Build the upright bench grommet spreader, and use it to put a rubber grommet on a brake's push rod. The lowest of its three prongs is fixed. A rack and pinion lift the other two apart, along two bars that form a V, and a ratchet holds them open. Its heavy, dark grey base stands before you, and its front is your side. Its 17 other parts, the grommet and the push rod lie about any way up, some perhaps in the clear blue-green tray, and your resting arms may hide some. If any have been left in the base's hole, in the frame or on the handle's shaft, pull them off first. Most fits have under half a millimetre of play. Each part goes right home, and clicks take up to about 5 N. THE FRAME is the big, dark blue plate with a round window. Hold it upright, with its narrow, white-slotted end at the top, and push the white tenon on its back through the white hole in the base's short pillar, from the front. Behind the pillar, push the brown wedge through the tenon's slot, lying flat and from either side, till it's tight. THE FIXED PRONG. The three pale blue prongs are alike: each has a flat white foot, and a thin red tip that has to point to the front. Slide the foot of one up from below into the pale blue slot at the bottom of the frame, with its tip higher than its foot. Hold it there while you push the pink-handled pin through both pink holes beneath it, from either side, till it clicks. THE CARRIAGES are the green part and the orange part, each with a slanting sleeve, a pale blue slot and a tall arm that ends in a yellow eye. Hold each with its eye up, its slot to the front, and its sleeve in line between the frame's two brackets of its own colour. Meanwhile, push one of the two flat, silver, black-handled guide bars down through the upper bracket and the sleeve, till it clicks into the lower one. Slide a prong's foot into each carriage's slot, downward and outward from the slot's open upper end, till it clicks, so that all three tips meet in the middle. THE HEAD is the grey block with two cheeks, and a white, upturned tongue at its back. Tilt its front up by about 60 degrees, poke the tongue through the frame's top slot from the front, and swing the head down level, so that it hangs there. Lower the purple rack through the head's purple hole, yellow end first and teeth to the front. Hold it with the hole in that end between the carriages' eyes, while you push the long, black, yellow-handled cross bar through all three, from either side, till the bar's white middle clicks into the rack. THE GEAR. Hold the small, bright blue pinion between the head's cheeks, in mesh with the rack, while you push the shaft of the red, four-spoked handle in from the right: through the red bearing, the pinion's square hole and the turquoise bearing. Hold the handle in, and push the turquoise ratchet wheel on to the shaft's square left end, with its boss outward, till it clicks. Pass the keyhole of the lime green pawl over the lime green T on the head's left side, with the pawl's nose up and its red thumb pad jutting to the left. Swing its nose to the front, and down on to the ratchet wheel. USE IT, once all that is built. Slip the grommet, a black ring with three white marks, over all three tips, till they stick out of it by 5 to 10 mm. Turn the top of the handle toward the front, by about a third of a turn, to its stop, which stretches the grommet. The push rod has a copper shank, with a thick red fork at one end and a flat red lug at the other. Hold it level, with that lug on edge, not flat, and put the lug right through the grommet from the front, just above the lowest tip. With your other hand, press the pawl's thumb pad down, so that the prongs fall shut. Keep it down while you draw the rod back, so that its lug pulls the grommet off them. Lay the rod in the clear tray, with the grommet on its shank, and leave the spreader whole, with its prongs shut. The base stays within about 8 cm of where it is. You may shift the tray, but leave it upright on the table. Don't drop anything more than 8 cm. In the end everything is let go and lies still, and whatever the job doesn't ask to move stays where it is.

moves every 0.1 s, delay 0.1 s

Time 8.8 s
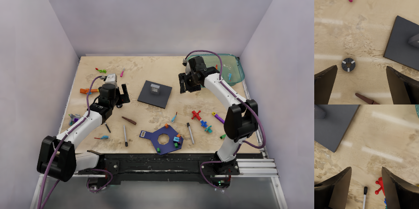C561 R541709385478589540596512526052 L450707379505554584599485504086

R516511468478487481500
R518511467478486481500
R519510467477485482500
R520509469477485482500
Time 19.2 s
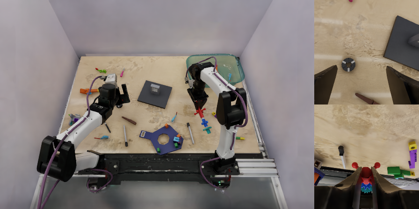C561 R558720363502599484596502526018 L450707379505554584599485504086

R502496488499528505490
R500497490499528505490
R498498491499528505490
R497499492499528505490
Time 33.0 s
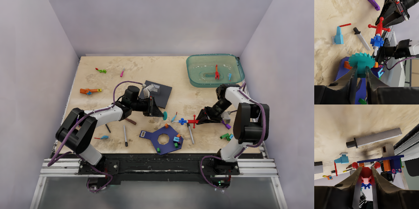C561 R555721343458587474514477404018 L508710351591540513542417463014

R461486511501486501490 L463495529495489518490
R459488512500488501490 L460496526494489519490
R459492512501489501490 L457497523493490520490
R459495513501490502490 L454498521493490521490
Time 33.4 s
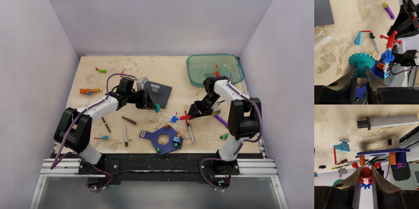C561 R543717349462588471531482407018 L498708361582555519558423472014

R471497508500494501490 L466499513494493516490
R476499506500496501490 L465504511493494516490
R478500505501497501490 L462508510491494518490
R481500505 L467505512493495515490
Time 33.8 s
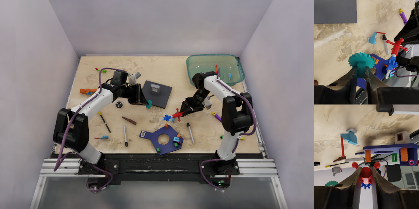C561 R534717352464588469540485410018 L487707366571567522570431481014

R479501506501497501490 L462505516494494517490
R479503507502498502490 L459507514493495518490
R479503509503498502490 L461507513493496517490
R477503509503497502490 L457509515493495518490
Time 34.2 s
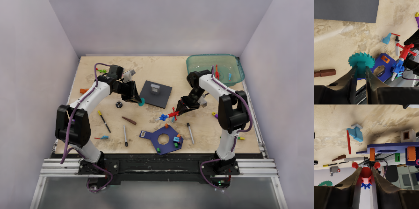C561 R529718354465588468544486411018 L477708370560577522580441488014

R476504510504497503490 L456511514492496519490
R476504511504498503490 L458510514493497519490
R475505510504498503490 L456512515493497519490
R474505511505497503490 L454514514492498520490
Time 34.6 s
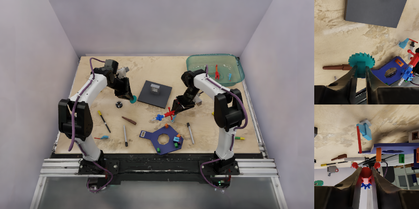C561 R523719356465588468548488413018 L465710376547586520588453495014

R474505512505497503490 L456513512493498519490
R473506511505497504490 L455515513493499519490
R473507511505498504490 L454516511492499519490
R474507511505498504490 L457514511492500518490
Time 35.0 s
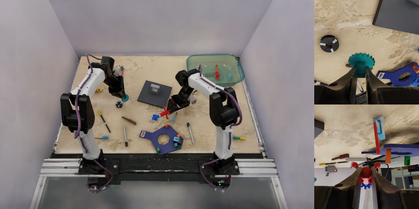C561 R517721358465589469552491415018 L454715381533593515594467499014

R469508512506497504490 L455516512492500518490
R464510513506497505490 L455518509492500518490
R462511513507496505490 L454519508492501518490
R462512512506497506490 L453520508491501518490
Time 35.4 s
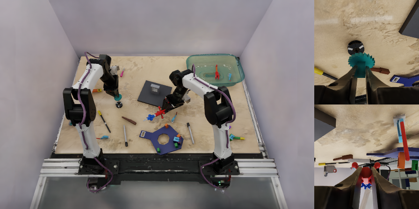C561 R510724360465589471556495417018 L442720385519598510598481501014

R473508510505498505490 L456522507491501517490
R482502509504500504490 L458524505492501516490
R490499507504501503490 L470517500493501512490
R492497506503502503490 L478515499495501509490
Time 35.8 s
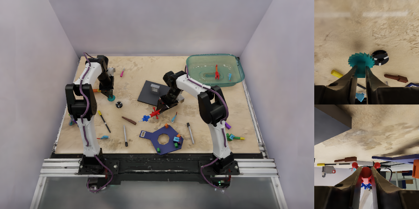C561 R503728362464589472559498419018 L431728388507600503600493501014

R492497505503501503490 L485515500497501507490
R493497504503501502490 L489514501498501506490
R494497503502501502490 L490517501498500505490
R495497502 L492516499497500504490
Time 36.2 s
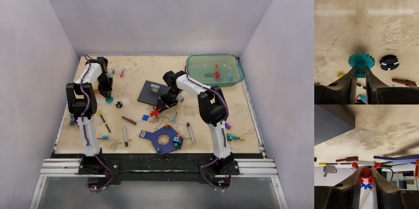C561 R503728362463589473558499419018 L428731389503600502600497499014

R496497501 L493515497497499504490
R498497500 L493513496497499504490
R499498500 L493511496497499504490
R500498500 L493509496497499503490
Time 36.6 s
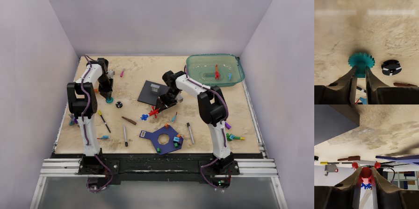C561 R502728363462589474558501418018 L428734389503600502600497499014

R500498500 L493508497497499503490
R500498500 L494508496497499503490
L494508496497499503490
L494507495497499503515
L495507495497499503515
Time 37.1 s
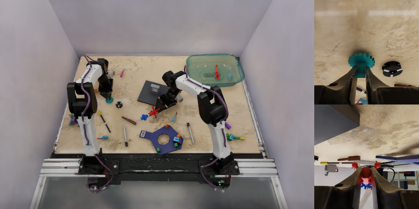C561 R501728363462589474558501418018 L428734389502600502600498499014

L496504496498499502514
L497502498
hold
hold
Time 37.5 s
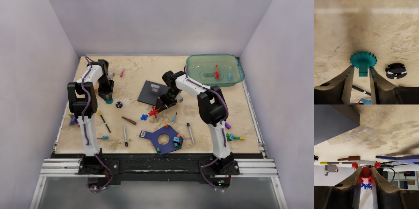C561 R501728363462589474558501418018 L426736388500600500600500499027

hold
L501494500
L501491500
L501488500
L501488500
L501485502
L501482503
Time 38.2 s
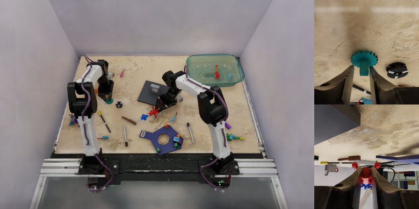C561 R501727363462589474558501418018 L426736387500600499600500500027

L501479505
L501478505
L501480505
L501483504
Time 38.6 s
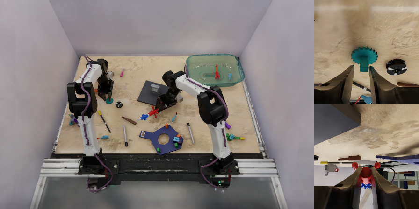C561 R501727363462589474558501418018 L426734387500600498600500500027

L501485504
L501485505
L501485506
L501485506503500500500
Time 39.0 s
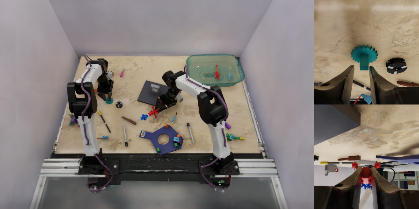C561 R501727363462589474558501418018 L426734387500600497600500500027

L501486506
L501490503
L501494500
L501496499
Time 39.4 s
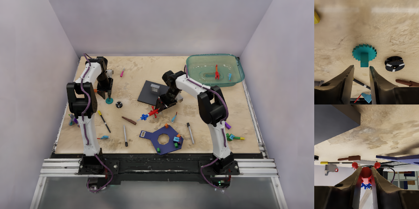C561 R501727363462589474558501418018 L426731388500600499600500500027

L501496500
L501496501
L501496501
L501497501
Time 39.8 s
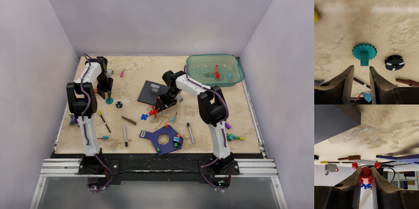C561 R501727363462589474558501418018 L426731388500600499600500500027

hold
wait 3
L502493500500501500500
L505485499501501501500
L520474496505507503500
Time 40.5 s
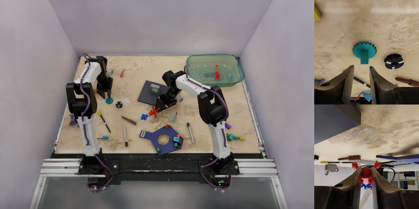C561 R501727363462589474558501418018 L426729388500600500600500500027

L535465494509512505500
L546463490511516506500
L548470484510517506500
L537484483507514506500
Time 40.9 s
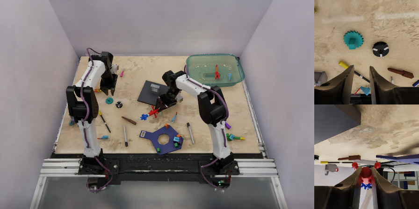C561 R501727363462589474558501418018 L436717387497599510599505488027

L530493484507512507510
L530495486508512507510
L529495488508512506507
L533492487510514505508
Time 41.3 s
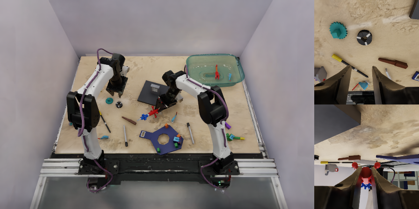C561 R501727363462589474558501418018 L447711380493598517596511475037

L533492486511514505508
L528495486510513505506
L530497484509515505508
L531498483509516505508
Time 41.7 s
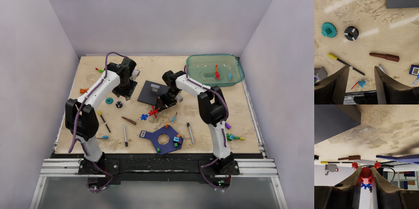C561 R501727363462589474558501418018 L457706374494596527591517462046

L526501485508514506506
L529502482508516506506
L529503481508517507505
L523505484507515506500
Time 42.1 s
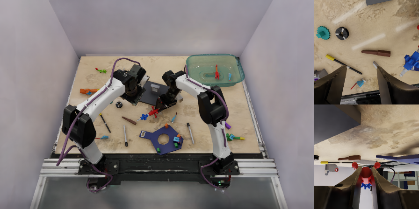C561 R501727363462589474558501418018 L466704366495594535584523451055

L525506481507517507500
L525506479508518507500
L520507484507515507500
L523508480507518507500
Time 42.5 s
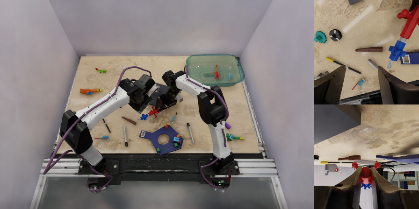C561 R501727363462589474558501418018 L473703358497591541573530438057

L522509481507518508500
L517510485506514508500
L518511484506515507500
L515512489506514507500
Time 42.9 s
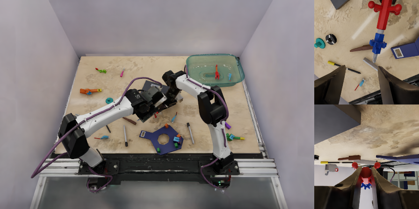C561 R501727363462589474558501418018 L480703350500589545560536429057

L513514488506514507500
L513512491506512506500
L509514499505508504500
L506516505505505503500
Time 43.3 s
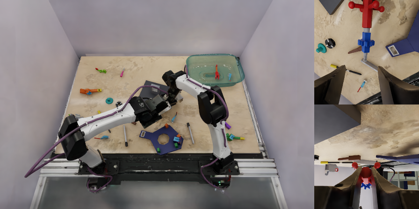C561 R501727363462589474558501418018 L483705345501588547549540423057

L505517508504504503500
L505518508504504503500
L506517508503504502500
L506519507503504503500
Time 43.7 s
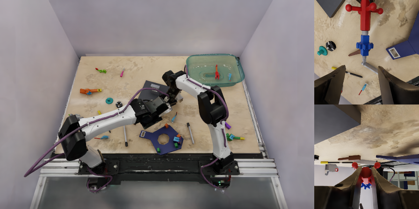C561 R501727363462589474558501418018 L483707345502587549547542423057

L506519507502504503500
L505518506502503503500
L504517505502503503500
L503516505501502504500
